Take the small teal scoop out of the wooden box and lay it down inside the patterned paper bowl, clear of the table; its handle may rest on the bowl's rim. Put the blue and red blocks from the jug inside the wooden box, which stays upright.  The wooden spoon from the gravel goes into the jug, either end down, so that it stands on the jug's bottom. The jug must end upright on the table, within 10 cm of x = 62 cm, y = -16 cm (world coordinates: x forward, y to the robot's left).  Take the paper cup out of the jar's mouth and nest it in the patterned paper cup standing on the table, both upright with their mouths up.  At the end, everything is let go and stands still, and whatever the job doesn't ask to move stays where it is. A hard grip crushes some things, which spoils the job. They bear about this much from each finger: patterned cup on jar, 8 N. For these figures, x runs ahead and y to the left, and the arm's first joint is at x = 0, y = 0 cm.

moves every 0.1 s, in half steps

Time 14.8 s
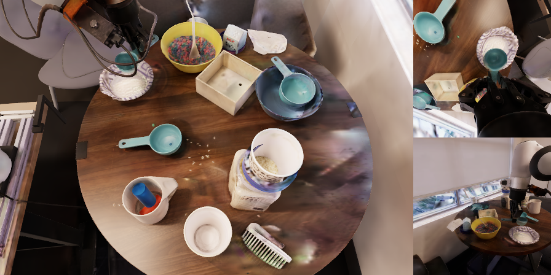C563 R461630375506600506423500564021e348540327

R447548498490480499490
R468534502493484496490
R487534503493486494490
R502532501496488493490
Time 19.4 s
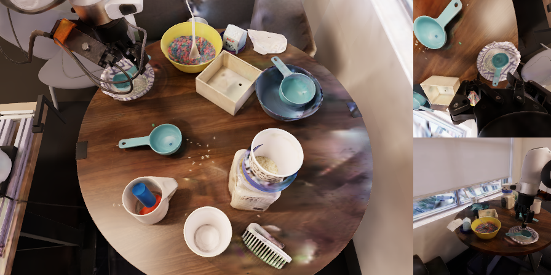C563 R457635368510599507417504556076e341539324

R500456405528498487511
R497478433524500488500
R502482438524500486500
R507482436525500484500
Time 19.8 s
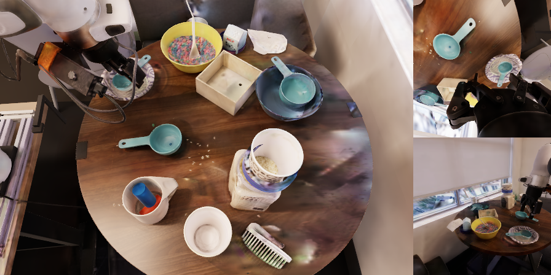C563 R457630353515597519417502556087e333538319

R509478426527498482500
R509478436523500483500
R510476432523500483500
R510476432525500482500
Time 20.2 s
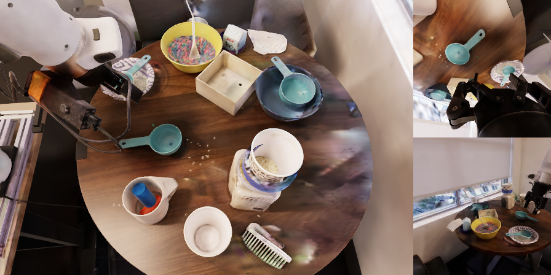C563 R458627341520594529416501555087e329538316

R512474423528500480500
R511478435523500483500
R512480431523500483500
R514480431523500483500
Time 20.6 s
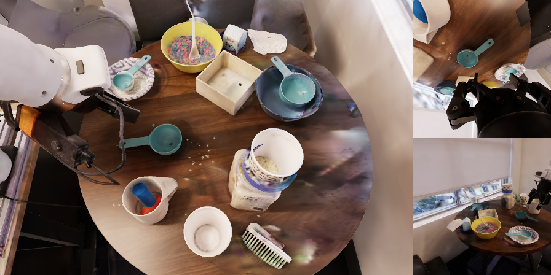C563 R460625330526589539416500554087e327538313

R514478423525500482500
R511480437523500485500
R512480433524498486500
R514478431525498484500
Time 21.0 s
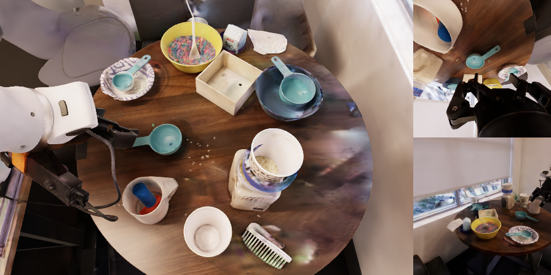C563 R460624318531582548416501554087e327539310

R519476420527498482500
R520478431522498487500
R526482426522498487500
R533486422522498487500
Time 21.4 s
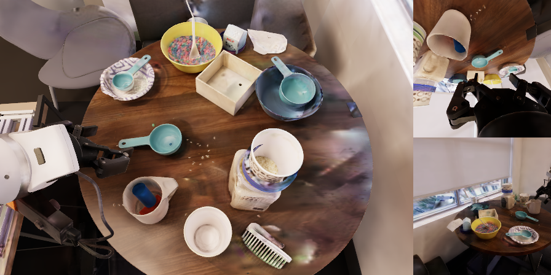C563 R460622307536573558415500553087e328539308

R536488410523498485500
R536492420518500488500
R537494417518500488500
R537496415520498487500
